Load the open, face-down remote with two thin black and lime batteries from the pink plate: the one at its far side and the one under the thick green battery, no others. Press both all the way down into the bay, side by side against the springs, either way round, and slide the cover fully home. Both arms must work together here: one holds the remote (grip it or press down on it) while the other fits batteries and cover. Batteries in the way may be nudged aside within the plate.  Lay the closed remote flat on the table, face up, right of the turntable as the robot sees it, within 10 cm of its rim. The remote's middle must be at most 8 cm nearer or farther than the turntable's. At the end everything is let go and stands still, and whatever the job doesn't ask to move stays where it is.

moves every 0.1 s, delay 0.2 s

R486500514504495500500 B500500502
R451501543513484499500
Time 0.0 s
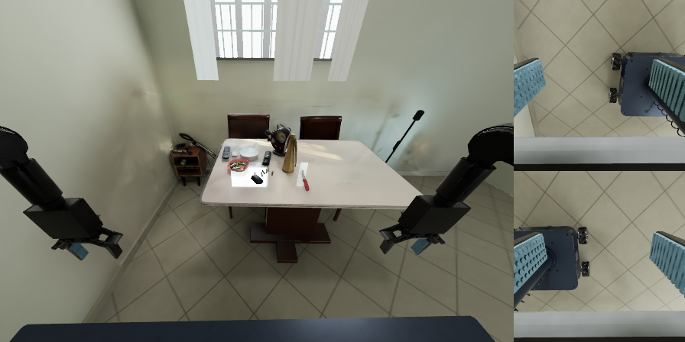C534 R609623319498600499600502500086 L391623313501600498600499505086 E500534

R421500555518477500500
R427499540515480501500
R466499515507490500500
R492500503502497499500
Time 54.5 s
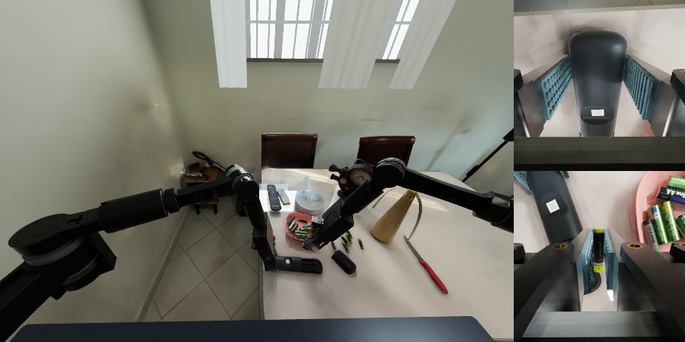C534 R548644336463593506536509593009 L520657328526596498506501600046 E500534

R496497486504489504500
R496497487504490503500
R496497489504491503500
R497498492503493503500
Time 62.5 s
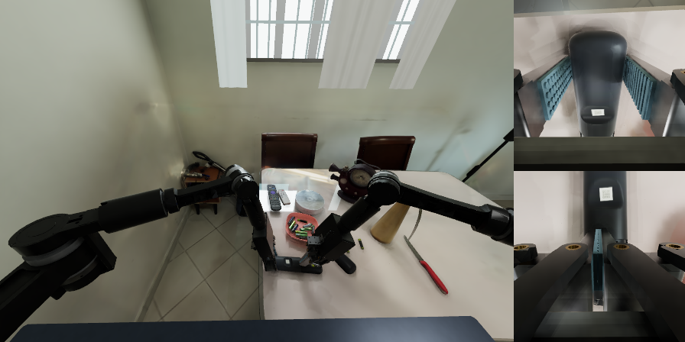C534 R544651325464593502507501600000 L520657328526597498506501600046 E500534

R502502500
hold
R501501500
R502502500
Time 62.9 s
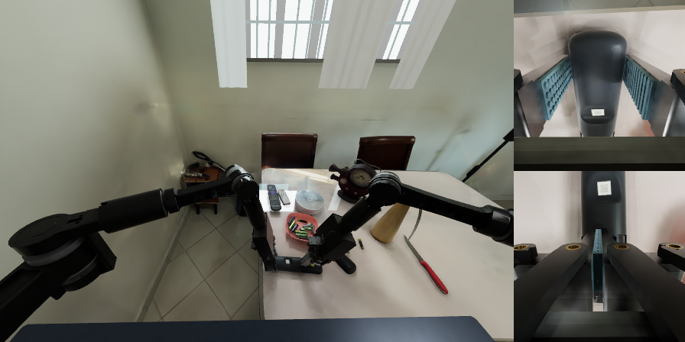C534 R545651325464593502508501600000 L520657328526597498506501600046 E500534

R502502500
hold
R502501499
R502501499
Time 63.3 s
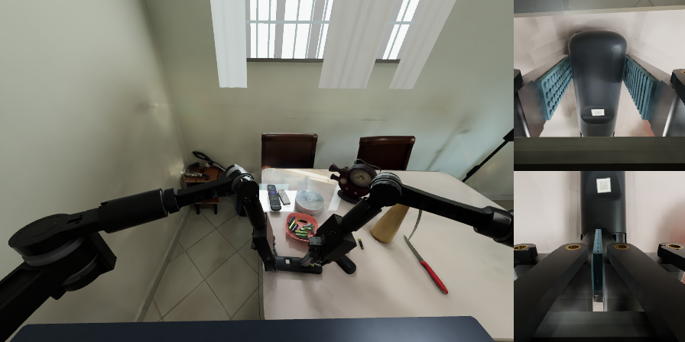C534 R545652326464593502508501600000 L520657328526597498506501600046 E500534

R502501500
R503501500
R503501499
R502501499
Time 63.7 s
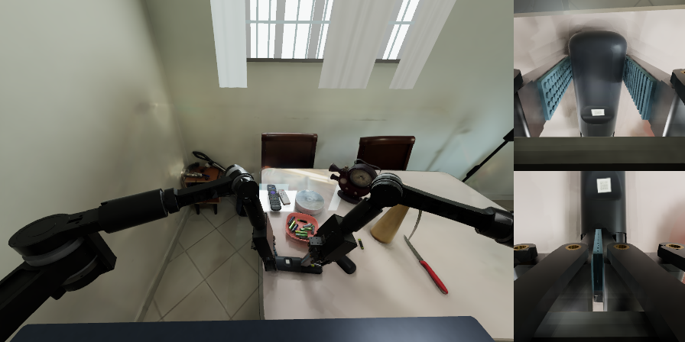C534 R545652325464593502508501600000 L520657328526596498506501600046 E500534

R502501499
R501501499
hold
R500500500
hold
R500499500
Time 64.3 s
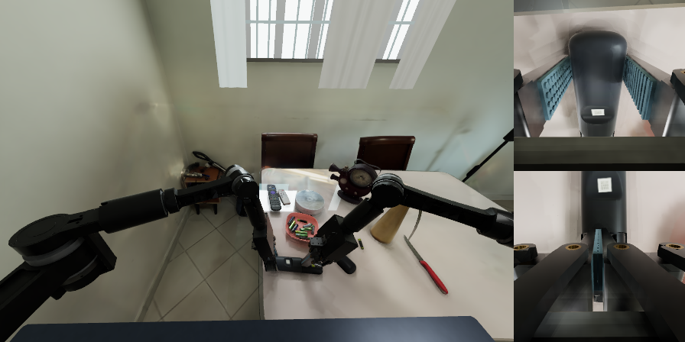C534 R546652325463593502507501600000 L520657328526596498506501600046 E500534

R500498500
hold
hold
hold
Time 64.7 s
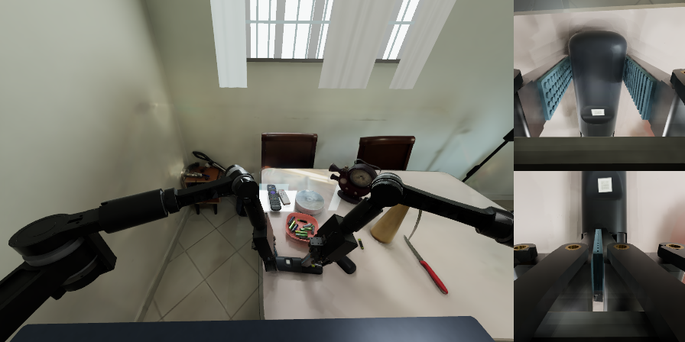C534 R546652325464593502507501600000 L520657328526596498506501600046 E500534

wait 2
R500501499
R500502500
R500503500
hold
R500500500
hold
R500500500
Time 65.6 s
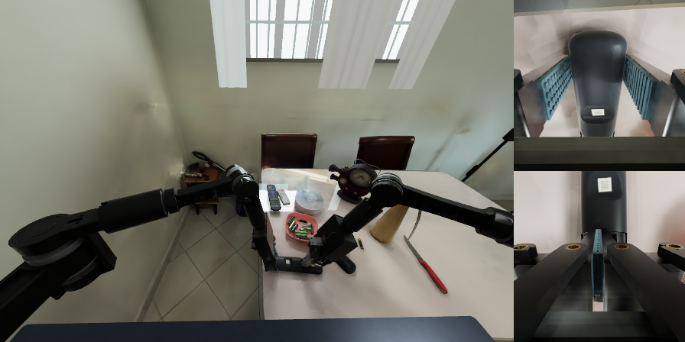C534 R545652325464593502507501600000 L520657328526596498506501600046 E500534

R500499500
R500498500
hold
R500490499
R500480499
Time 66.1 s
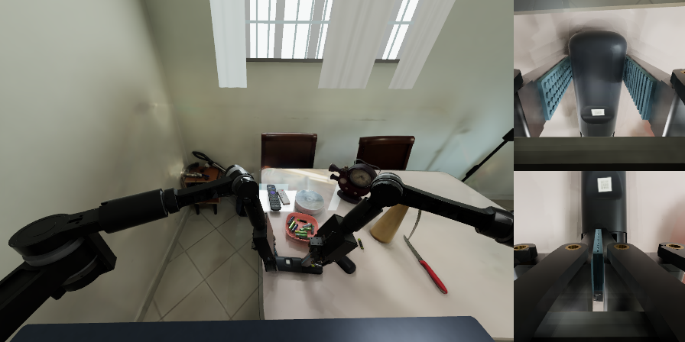C534 R546652325464593502507501600000 L520657328526596498506501600046 E500534

R500486501
R500496501
hold
hold
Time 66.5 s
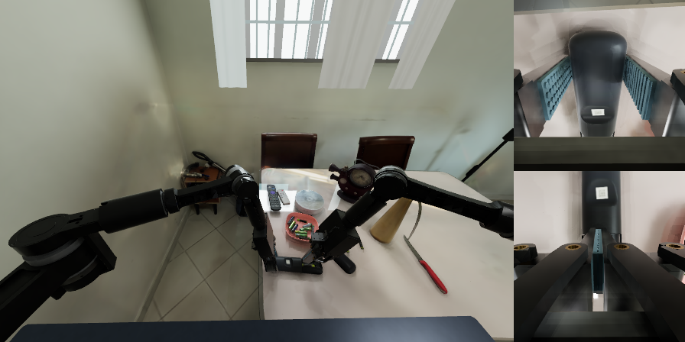C534 R546647326464593502507501600000 L520657328526596498506501600046 E500534

R499485500500500500540
R498470499500500500540
R499480501500500500540
R500495501500500500522
R500500500500500500508
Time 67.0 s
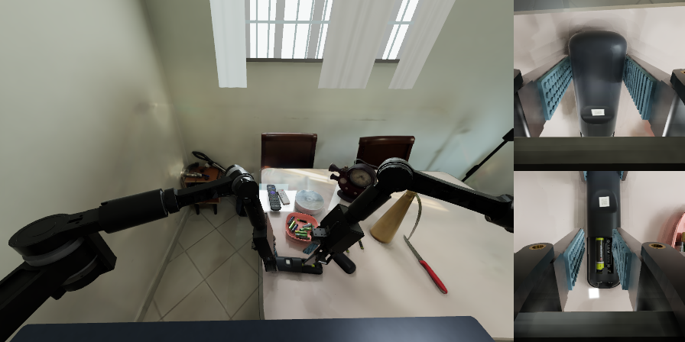C534 R546640325464593502507501600033 L520657328526596498506501600046 E500534

hold
hold
hold
R501500502
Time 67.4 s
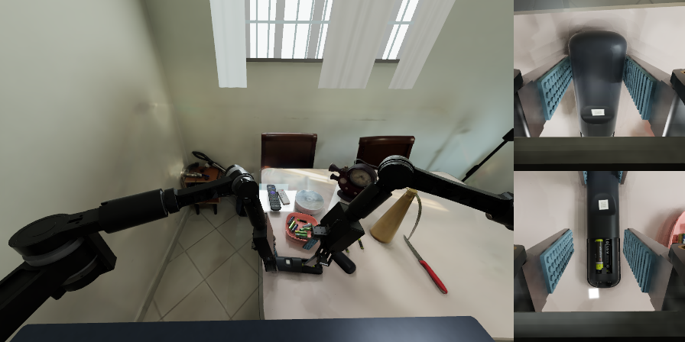C534 R546639325464593502507501600046 L520657328526596498506501600046 E500534

R502502510500501499500
R505503520500502498500
R506504527500502496500
R508506535500503495500
R507507539500503495500
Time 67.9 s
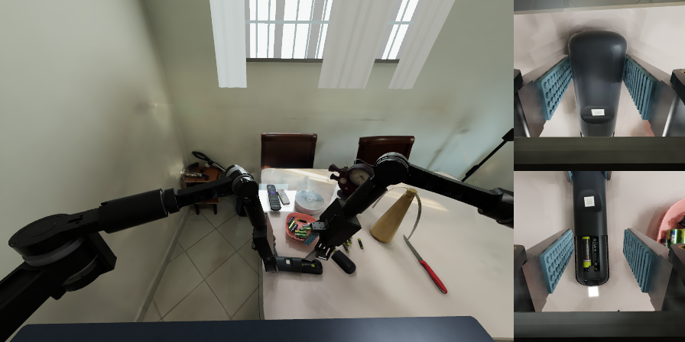C534 R547640331466594502510501600046 L520657328526596498506501600046 E500534

R507507542500504494500
R507507542499504493500
R505507541499504492500
R504507538499504492500
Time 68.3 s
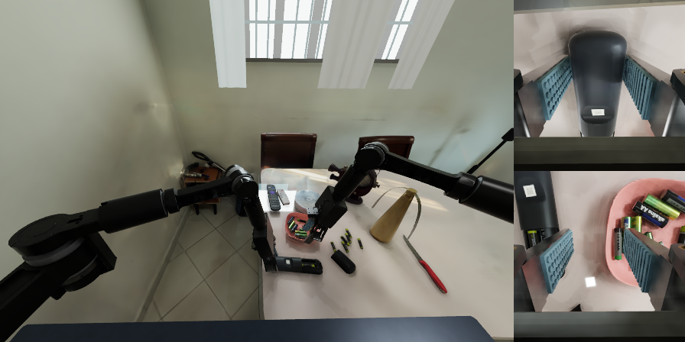C534 R551643349475597504515500599046 L520657328526596498506501600046 E500534

R503507534498504493500
R502507531498505493500
R500506526498505493500
R499505520498504494500
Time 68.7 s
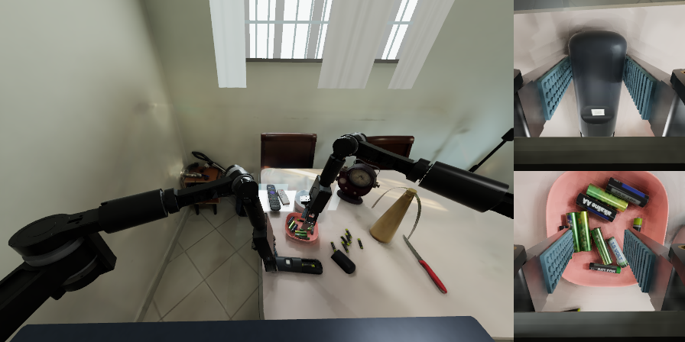C534 R553645365486599503523500597046 L520657328526596498506501600046 E500534

R498504516498504494500
R498503511498503495500
R498502507499503496500
R499502505499502497500
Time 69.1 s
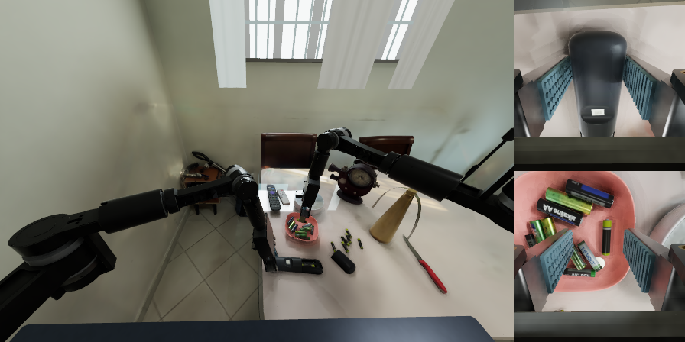C534 R553647374496600501529500596046 L520657328526596498506501600046 E500534

R499501503
hold
hold
hold
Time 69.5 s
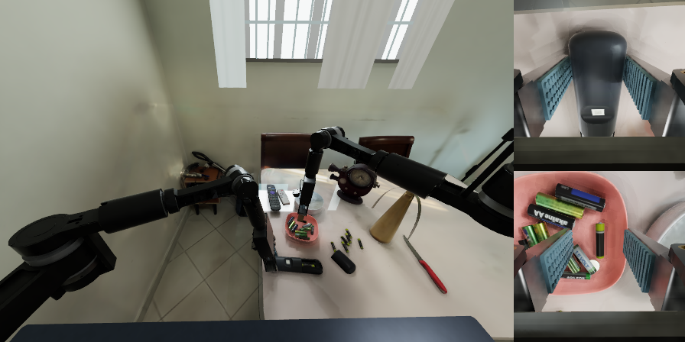C534 R553648376499600500531501595046 L520657328526596498506501600046 E500534

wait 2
R500502500500501500472
R500504500500500500472
R500504500500500500481
R500504500
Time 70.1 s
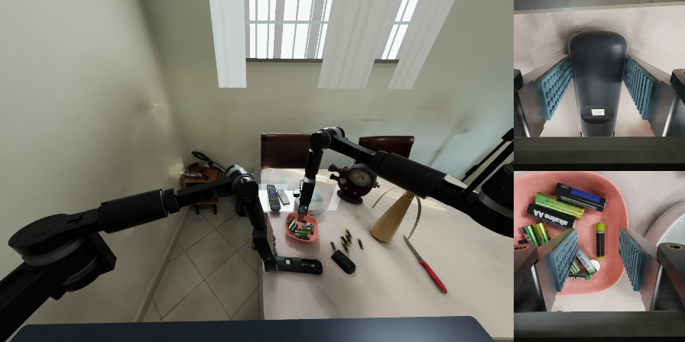C534 R553648375499600499531501595028 L520657328526596498506501600046 E500534

R500503501500500500506
R499503501
R499503500
R500502500
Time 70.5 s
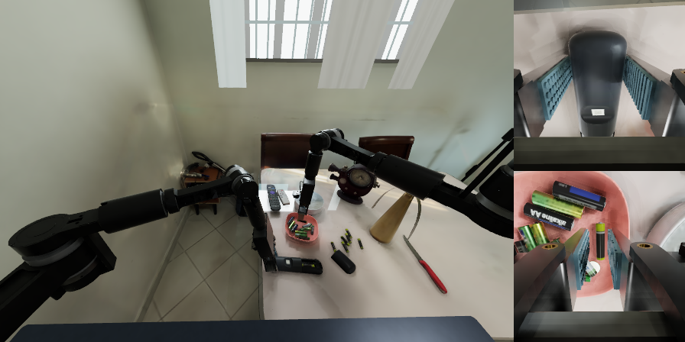C534 R553650375500600499532501595017 L520657328526596498506501600046 E500534

R500502500
R500502500
R500502500
R500503500
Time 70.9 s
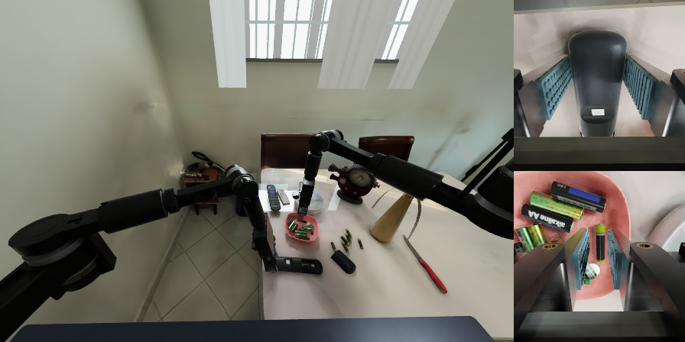C534 R553651375500600499532501595017 L520657328526596498506501600046 E500534

R499503500
R500502501500499500500
R500502501
R499502500
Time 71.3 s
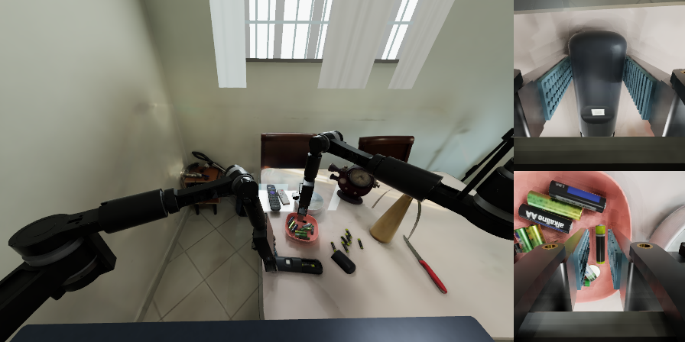C534 R553652376500600499531501595017 L520657328526596498506501600046 E500534

hold
hold
hold
hold
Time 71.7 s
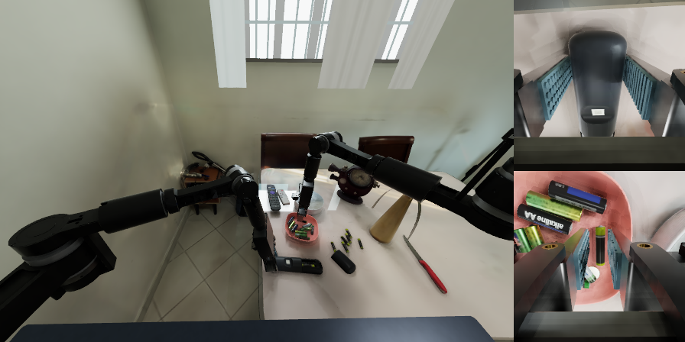C534 R552653376500600499531501595017 L520657328526596498506501600046 E500534

R500501500
R500502500
R500503500
R500503500
R501502500
R500502499
R500502499
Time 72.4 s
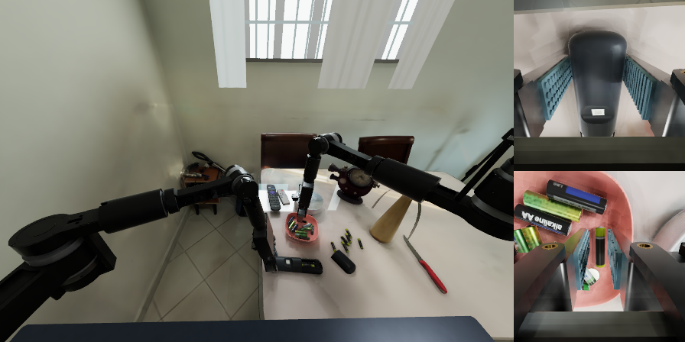C534 R552654376500600499531501595017 L520657328526596498506501600046 E500534

R500502500
R500503500
R500503500
R500502500
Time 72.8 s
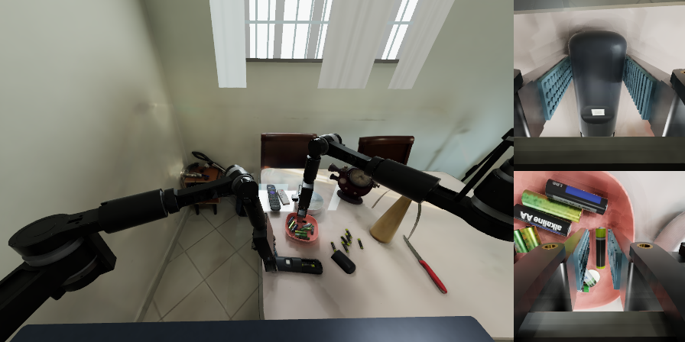C534 R552654375500600499531501595017 L520657328526596498506501600046 E500534

R500502500
R500502499
R500502498
hold
